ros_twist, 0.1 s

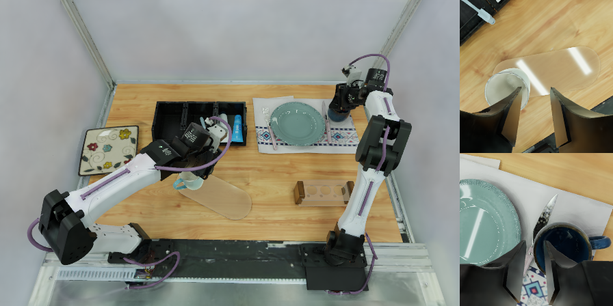R 565 -389 82, 64 38 -66, 36 -91 -18, 23. L 236 97 168, 48 -37 -80, -61 -79 0, 39. Camera -172 10 947, 51 2 -86, 2 -100 -1

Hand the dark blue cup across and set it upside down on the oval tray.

right_twist: {linear: {x: 0.002, y: 0.000, z: 0.006}, angular: {x: 0.00, y: 0.00, z: 0.00}}
right_gripper: {position: 0.024}
left_twist: {linear: {x: 0.010, y: -0.087, z: 0.051}, angular: {x: -0.50, y: -0.35, z: 0.36}}
left_gripper: {position: 0.040}
